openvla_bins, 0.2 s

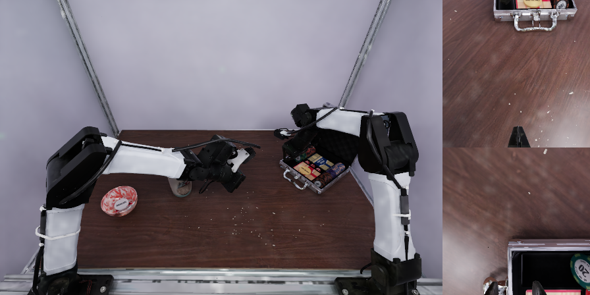R 281 40 869, -18 59 79, 81 -37 46, 32. L 71 106 711, 63 26 73, 53 54 -65, 0. Camera 652, 0 -77 -63

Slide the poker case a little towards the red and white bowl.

128 135 134 128 128 128 85 128 128 128 128 128 128 0
